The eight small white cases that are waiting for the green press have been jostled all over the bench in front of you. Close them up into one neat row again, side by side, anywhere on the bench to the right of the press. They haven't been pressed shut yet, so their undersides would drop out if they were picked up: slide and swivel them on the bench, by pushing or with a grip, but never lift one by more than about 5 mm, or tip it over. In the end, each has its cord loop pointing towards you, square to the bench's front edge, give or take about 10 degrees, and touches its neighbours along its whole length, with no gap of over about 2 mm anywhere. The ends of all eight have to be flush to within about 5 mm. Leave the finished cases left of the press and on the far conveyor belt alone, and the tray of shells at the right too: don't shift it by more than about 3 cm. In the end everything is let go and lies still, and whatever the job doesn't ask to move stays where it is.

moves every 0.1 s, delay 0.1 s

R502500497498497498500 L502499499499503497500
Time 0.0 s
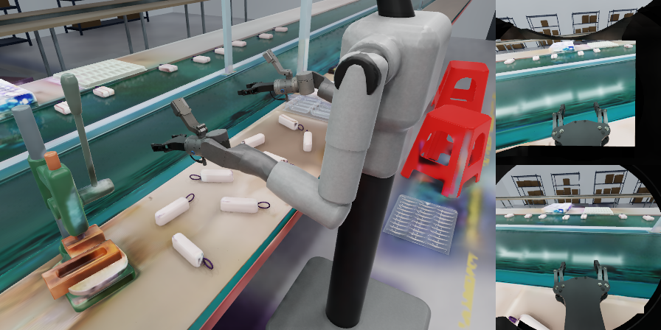C531 R493615590411522541542499591072e619616522 L431623494427526563566502575072e545619407

R503499494497494496500 L505498497498506494500
R506496492497490493500 L505493493495509494500
R508495489497486491500 L508492492492512493500
R509493491499486490500 L507491491491514494500
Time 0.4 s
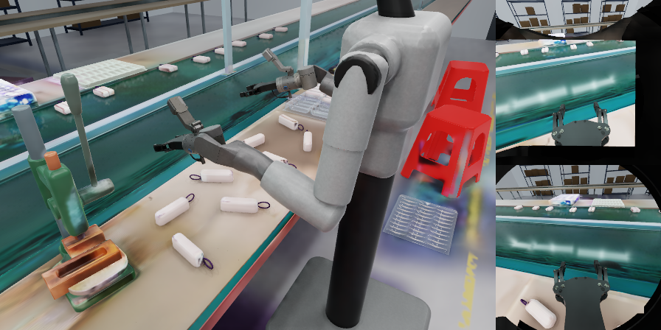C531 R494616585409532528530501595072e622614527 L435623493438536569574499567072e540617403

R508494491499486489500 L507491491491514494500
R507495488499486489494 L507493490489513494494
R507496488500486489494 L508494491489513495494
R507497487500485489494 L508495492489514496495
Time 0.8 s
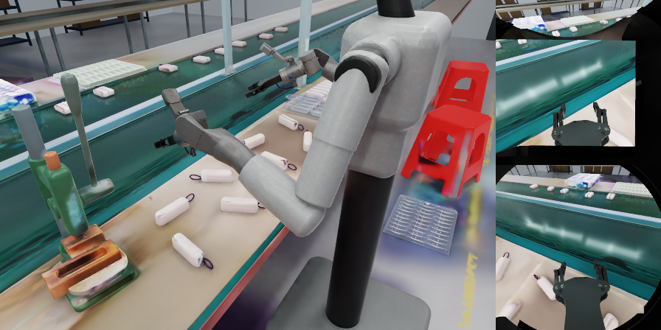C531 R498615580412547508509501600069e625608542 L439620490457552574586499550069e526610394

R508498489501485489500 L508497491489514496500
R508500489502486489500 L507498490488513496500
R508501489502486489500 L507500490487513496500
R508502488502485488500 L508500491488514497500
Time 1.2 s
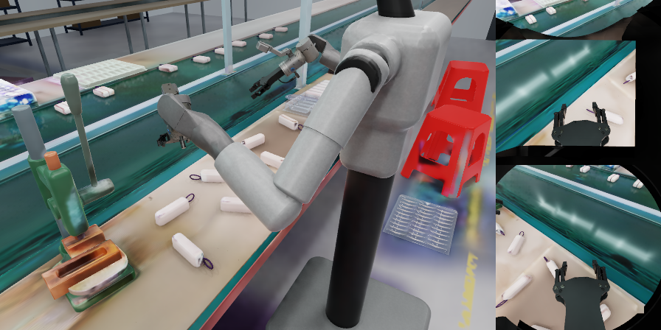C531 R502615574421561490487500599065e625599556 L444620486477566571595499531066e512599386

R508503489503485488500 L507500491488514498500
R508503490504486489494 L507501491487513499494
R508504489505486489494 L507501491487513500494
R508505489505485490495 L507502491487514500495e478464498
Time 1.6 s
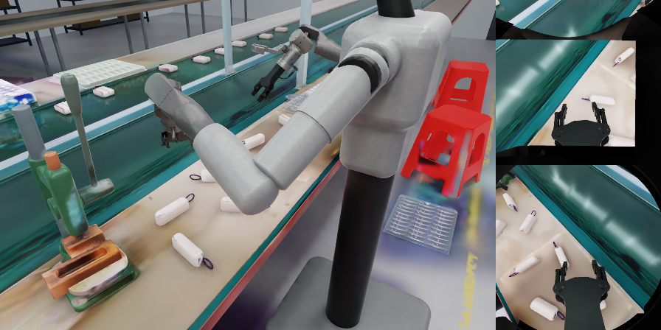C531 R506617569437574477466501594061e623587567 L448620483494579561599499511062e501586384

R507505489505485490500 L507503490487514501500e479465500
R507506490506486490500e487471517 L506503489487513502500
R507505489507486491500e486470516 L507504491488513501500
R509507490508485490500 L508505492488514502500
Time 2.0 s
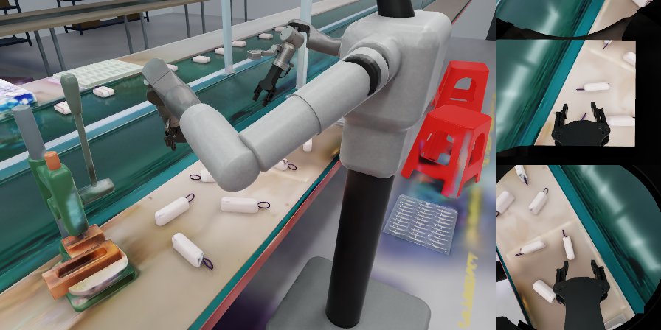C531 R509620563454584471446500584058e617577573 L452622479505589546600500490059e494574385

R508507490507486491500 L507505493489513503500e488476507
R503503493504492495500 L505502497493508502500e491478503
R502503494504493496494e493483506 L501502494494506502494
R504505493504492496494e493480507 L503503494494507502494
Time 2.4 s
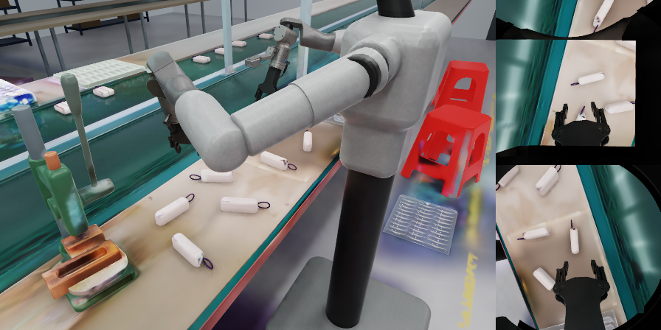C531 R512623559469591471433500575057e612571576 L455624476509594533597500475058e490566387

R504504497505493497500 L504503496494506502500
R503503497504494497500 L504502498495506502500e495484504
R502502496502496497500 L503501499497505501500e496485502
R502502496502496498500e494485504 L501501497497504502500
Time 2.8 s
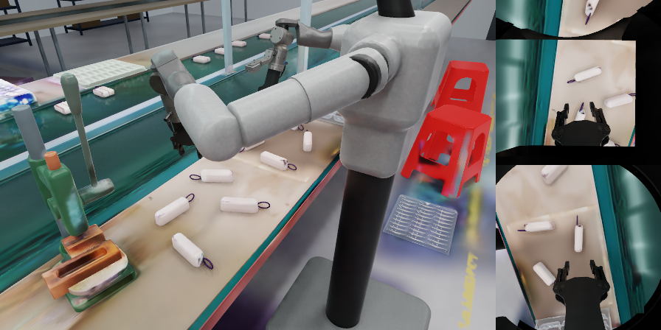C531 R514624557476593474427500568053e609565578 L457625475509596525594499467053e488562389

R503503496503495497500e494481505 L502502496496505502500
R503502499504495497500 L504502497496505501500
R501500498502497499500 L503501500498503501500e497489502
Le499492500
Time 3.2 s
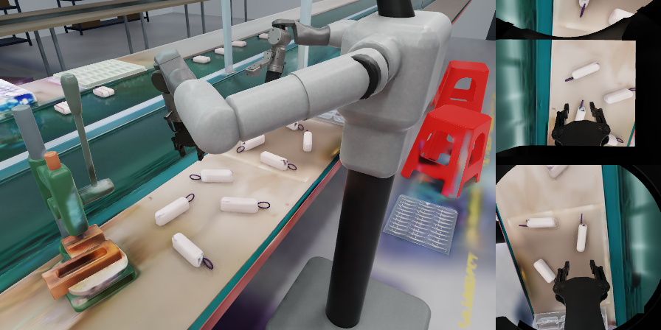C531 R515625556480595476423500564053e607561579 L458626474509598520592500461053e487559390

hold
hold
hold
R500502496501496500500 L503502497499504500500
R501504492501492499500 L506503495499507501500
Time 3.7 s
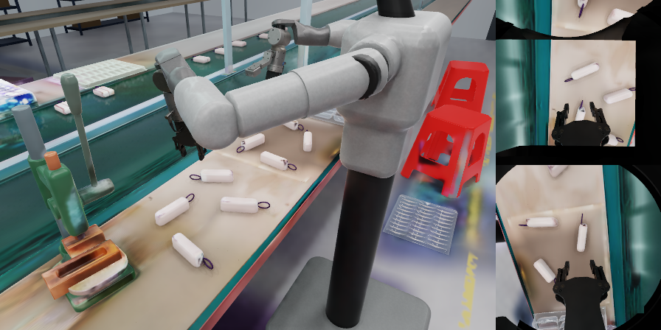C531 R515626556481595476422500563053e606561579 L458626474509598519591500460053e487557390

R502505484502486498500 L512506492498512501500
R501507481503482498500e484485500 L516508489498516501500e501487494
R501507479503481498500e482483500 L517508488498517501500e501485493
R501506484505482499500 L514507487497517502500
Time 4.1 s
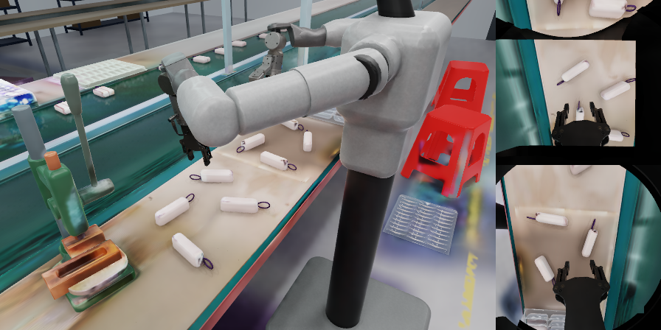C531 R516628549488596475410500544053e602558579 L464628470511598515582500443053e487555387

R502507482504481499500 L515508489497517502500
R502508479503480498500 L517508489498516502500
R502507479504481499500e480485496 L517508489498516502500e502488494
R501507480504482500500e480481496 L517508489498517502500e501486495
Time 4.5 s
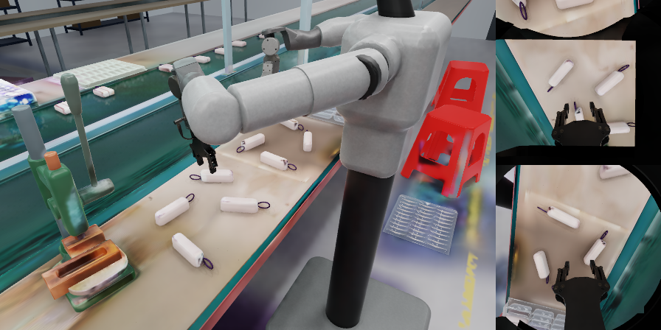C531 R517631541496598479402500517053e595556577 L470632466510599509565500424053e488553385

R502506482505481500500 L515507488498517502500
R502507480504481500500 L515508489498516502500
R502508479504480500500 L516508489499516502500
R502508479504480500500e479484492 L517507489499516502500e502490495
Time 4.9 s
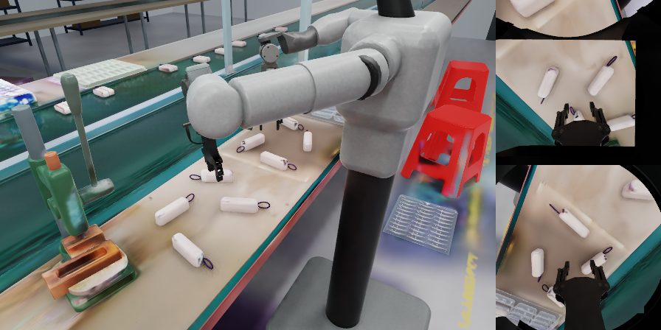C531 R517634535500599484400499493053e589551576 L475635462509599505547500412053e489550383

R502507478503481500500e478480491 L516508489499515502500e502489496
R501506482505481501500 L514507489499516503500
R502507481504481501500 L515507490499516503500
R503507479503481501500 L516507491499515502500
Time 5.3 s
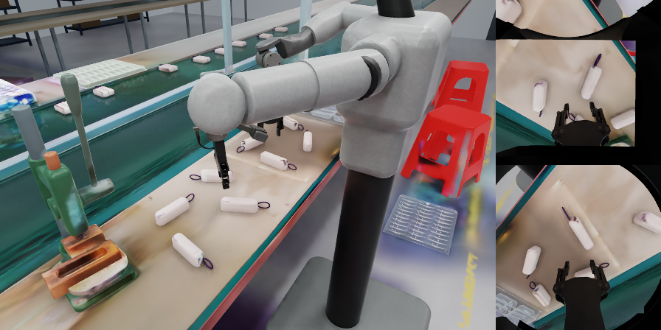C531 R518638526504600491407500462053e580546572 L482638457505600501522500402053e490547380

R502507479503481502500e481484488 L516507491500515502500
R501507480503482502500e480480487 L514507491500514501500e503493496
R501503490503488501500 L511505493499508500500e501491499
R501503491502491501500 L505502495499506502500
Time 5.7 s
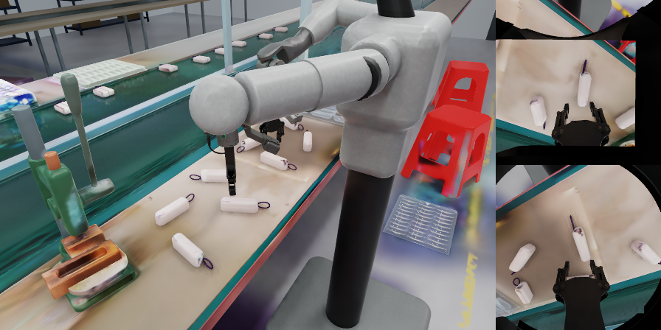C531 R519640518503600496420500440053e573542567 L488641453503600500502500400053e492546378

R500504490501491502500 L505502498500506501500
R501504489501491501500e490488491 L507503498501505500500
R502503492501492501500e490486490 L504502497501504501500
R500501495501494501500 L505502497500504500500e499492502
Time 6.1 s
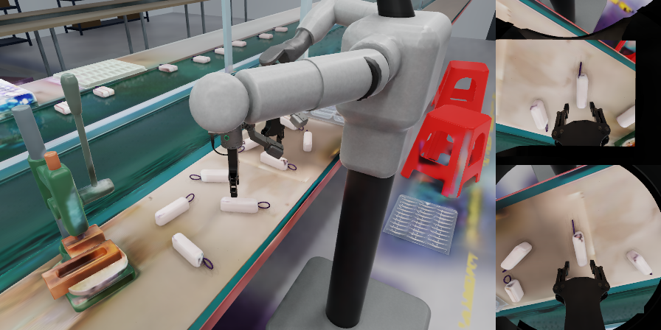C531 R519642514501600498428500431053e570539565 L490642452501600500495500400053e492545377

R500502495501495500500 L504502498500504500500e498490504
R500503493501494501500 L503501498499504501500
R500503492501493501500 L504502498500504501500
R501502494500496500500e495494495 L503501499
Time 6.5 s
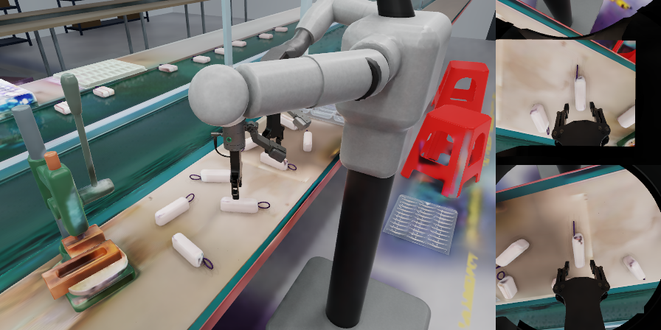C531 R519643512500600500434500425053e567537563 L491643451500600500489500401053e492543377

R501501497e497494496 L502500499
hold
hold
hold
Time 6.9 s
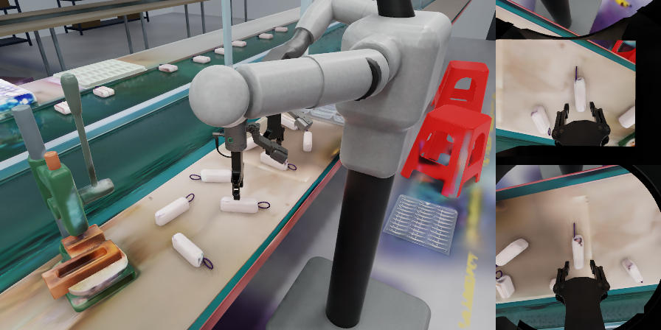C531 R520643511500600500436500423053e566537561 L492643451500600500488500401053e492543377

hold
R502513499
R504525500
R505520501
R503515500500499499488
R499516500500499500488 Le498495504
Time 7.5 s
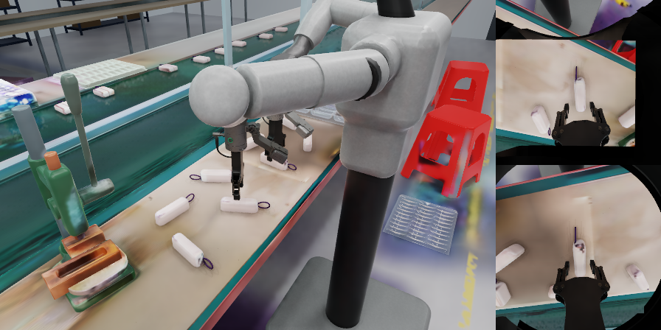C531 R521650511500600500436500423051e565540561 L492643451500600500488500401053e492543377

R501512500500500500473 Le498495504
R501505500500500500479
R500501500500500500488
R500501500500500500494
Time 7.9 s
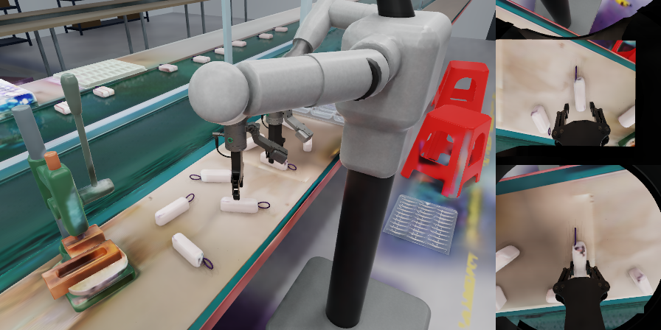C531 R521653511500600500437500423028e565541560 L492643451500600500488500401053e492541377

R500501500500500500494
R501501500500500500494
R495501497500498500504
R490501494500496500500
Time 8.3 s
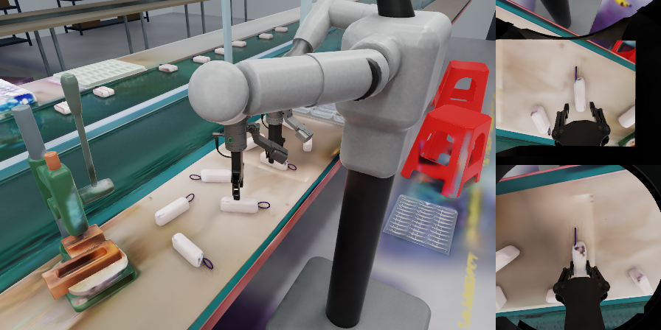C531 R520653511500600500437500422028e564542560 L492643451500600500488500401053e492541377

R489501493500495500500
R494501496
R494500496499498500500
R493500496499498500500
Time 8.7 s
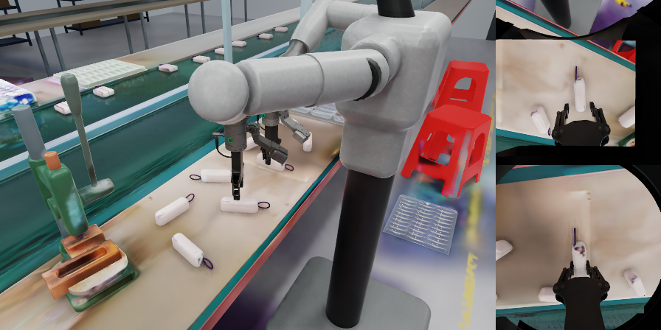C531 R517653510500600501441501419028e562542558 L492643451500600500488500401053e492541378

R493500495500498500500
R493500495500497500500
R493500496500497500500
R495500497
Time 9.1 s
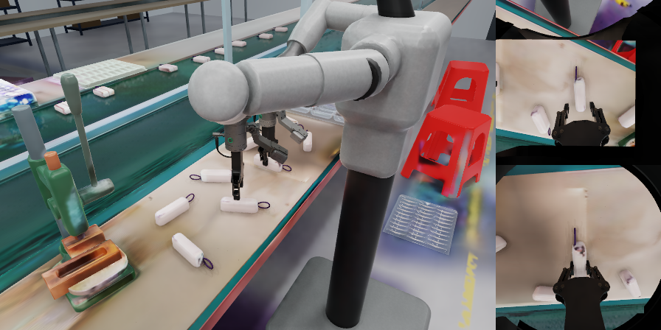C531 R515653508501600500445501417028e560543556 L492643451500600500488500401053e492541378

R497500498e501505501
Re502505502
hold
hold
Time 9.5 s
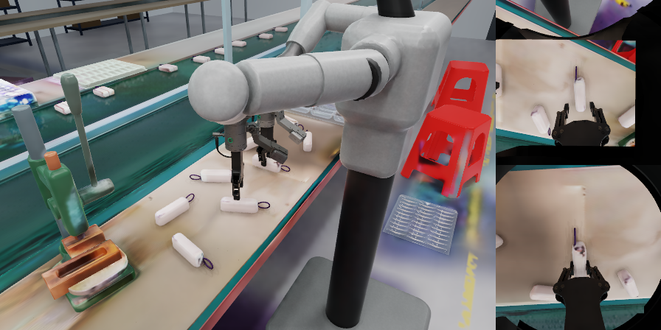C531 R514653507500600500445501416028e560544555 L492643451500600500488500401053e492541378

hold
R500500500500499500514
R500500500500499500512
R500485500500500500508
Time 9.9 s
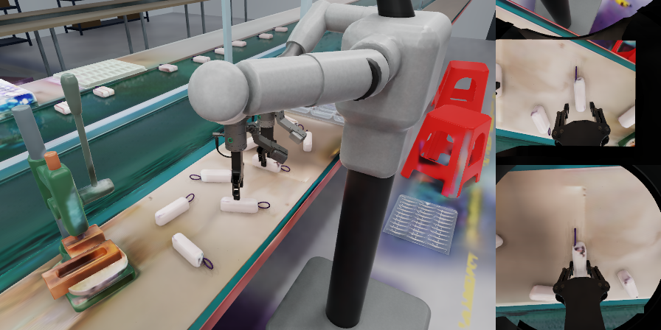C531 R514653507500600500446501416035e560543556 L492643451500600500488500401053e492541378

R500470500
R497474500
R496486504500504501500
R498491507500508500500
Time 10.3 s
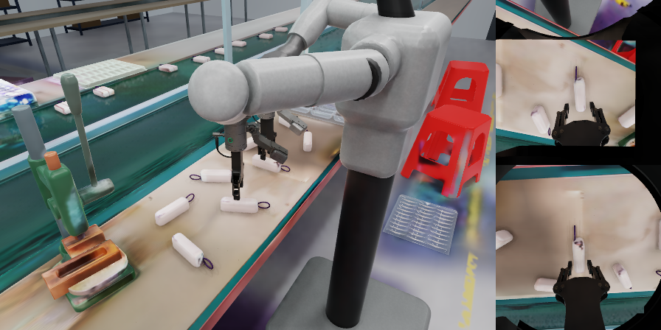C531 R514646507501600500444500417039e562540557 L492643451500600500488500401053e492541378

R496494512500513501512
R495497514500517501512
R496499515501518500508e504495503
R496499514500518500500e503495502
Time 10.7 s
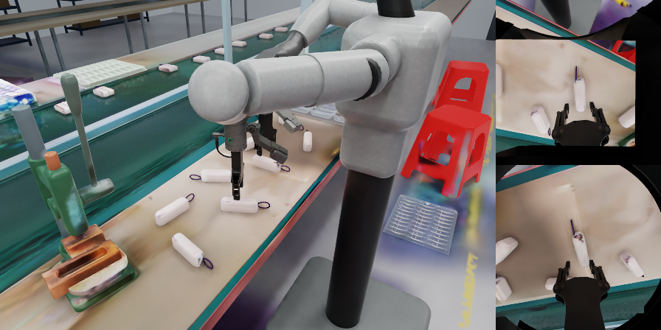C531 R513644512500600499428500431050e564539559 L492643451500600500488500401053e492541378

R495499517501518500500 L500514498
R495499518501519500500 L501527496
R496500516500519500500 L502528494498500499489
R496500515500518500500 L501522496498500499489
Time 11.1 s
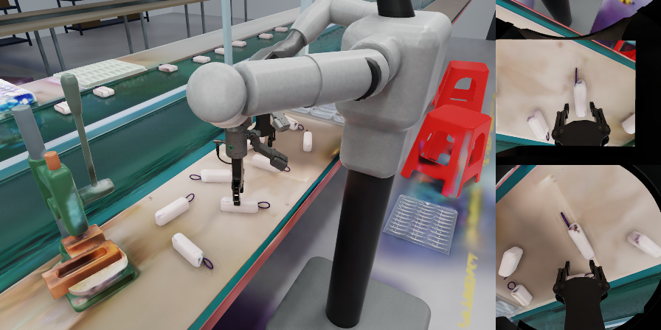C531 R511644518500600500412500453051e565539561 L492649451500600501487501401051e491543379

R496500515500518500500 L499512498499500500473
R496499515500519500500 L500504498499500500478
R496499515500519500500e503499503 L506501507500503501487e498507504
R495499514500518500500e503499502 L512501514500506501494e494507511
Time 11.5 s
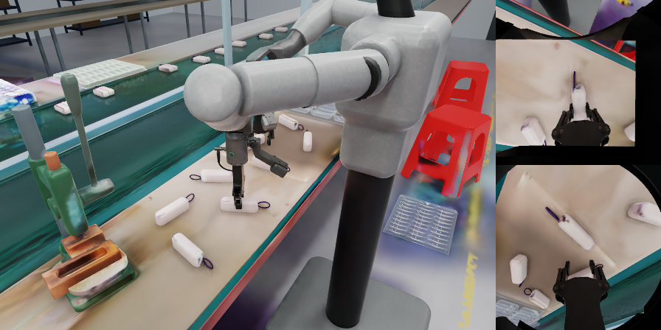C531 R509644524500600499402500480051e568540563 L493653451500600499487500401028e489544382

R495499516501517500500 L520501522500509499494
R495499514500516500500 L522500526500511499494
R496500509500511500500 L517500522500509500504
R496500510500512501500 L514500524500509500500
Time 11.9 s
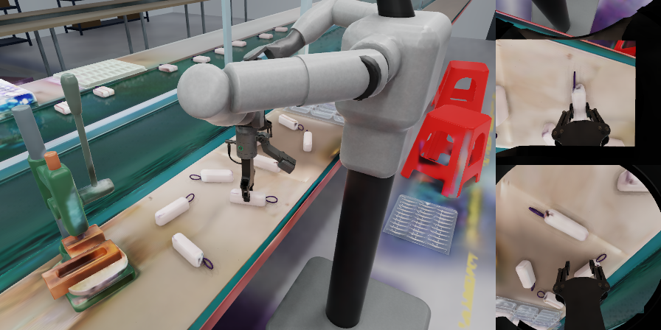C531 R508644529501600500400501503051e569541564 L499653459500600500474500403028e486546391

R496499511500515501500 L514501529500510500500
R497499509500511500500 L509501524500508500500
R496499509500512500500 L507500524499508500500
R496500512500516500500 L506500530499509500500e496497538
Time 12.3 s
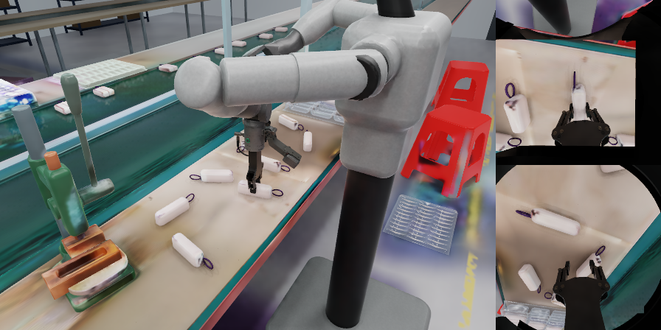C531 R507644533501600500402501522051e570542565 L504653470500600500463500407028e483546403

R496500509500511501500 L505500524500507500500e498495529
R497499509500511500500 L501500524500506501500
R496499511500515500500 L501501527500507500500
R496499509500511501500 L501500522501505500500
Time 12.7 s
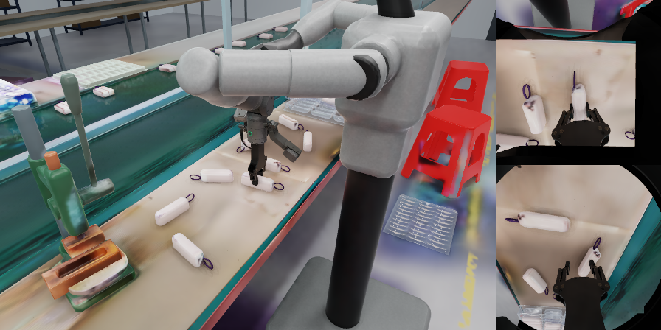C531 R505644538501600500409501541051e571544566 L507653480500600499453499412028e482546415

R497500507499509500500 L500501518500503500500
R497500508500511500500 L500501518500503500500e502496521
R497499509500510501500 L499500518500503500500e503495520
R498499505500507500500 L497500512
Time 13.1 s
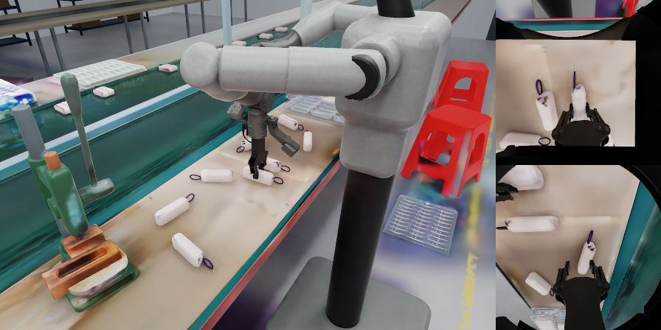C531 R504644541501600500416501554051e572546567 L507653489501600500448500415028e482545423

R497499507500509500500 L497500510500502501500
R496500507500510501500 L498500508
R497500507500509500500 L499500508
R498500506500508500500e499498500 L499501507
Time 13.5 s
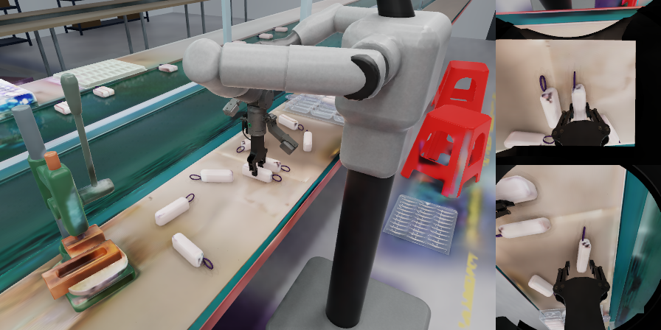C531 R504644544501600500424500565051e573548568 L506653492500600500446500416028e483545427

R497499505500508501500 L500501506
R497498508501507500500 L499500506500501500500e502495509
R498499506500506500500 L499500505e502494509
R498499502 L498500503
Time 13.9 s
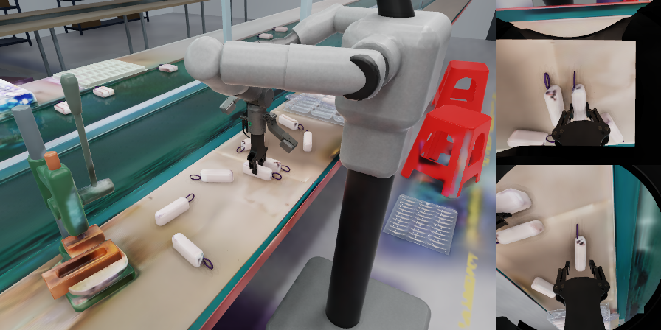C531 R503644546501600500432500573051e573548568 L507653495500600500446500416028e483544430

hold
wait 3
L500501499
L501501498
L502500498500500500514
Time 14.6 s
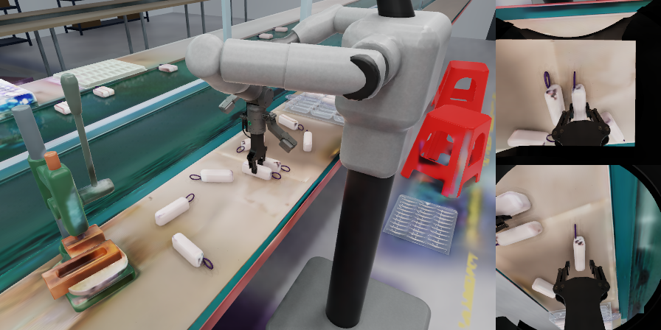C531 R503644547500600500433500574051e573548568 L506653496500600500445500416028e483544431

L501500499500500500512
L500500499500500500508
hold
hold
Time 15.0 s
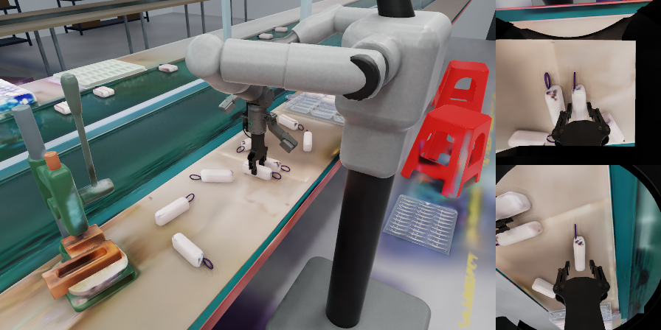C531 R503644547500600500433500574051e573549567 L507653495500600500445500416039e483543431

hold
R500511500 L500485500
R500522501 L500470500
R502519500 L499475503
R502516500500500500490 L493488501500498498500
R501517500500500500490e496503496 L488493497498495496500
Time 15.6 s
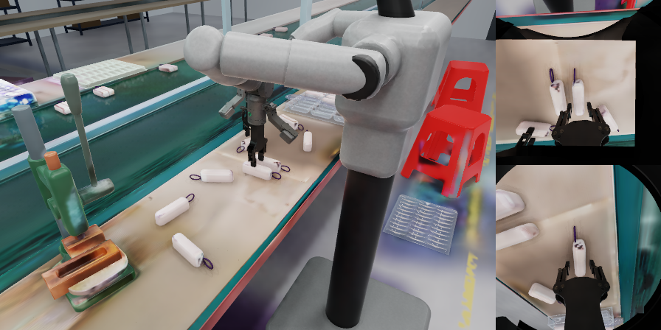C531 R502649547500600500433500575049e572551567 L507645495501600500446500416039e483539428

R502513499500500499474e495499497 L474495496497489496512e500491495
R502505502501499499479 L468498496497486494512e500493496
R502501502500496500488 L468499496497488495508
R505501501500492500494 L474500496498490496500
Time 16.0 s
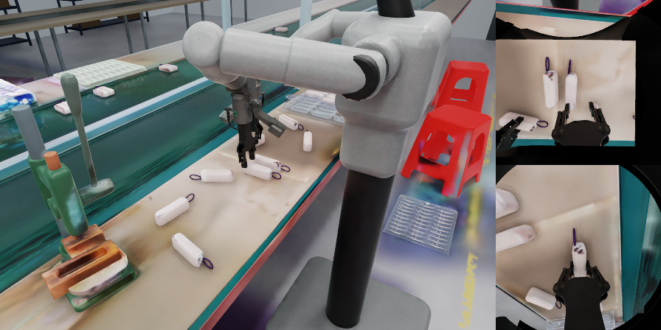C531 R502653547500600500433500574028e571552566 L499644493508600496457500410050e483537426

R510500501501486500494 L479500496498492496500
R513500500501483500494 L480501495498492496500
R514500500500482500504 L480501496498492496500
R514501500500481499500 L481501496498492496500e501497503
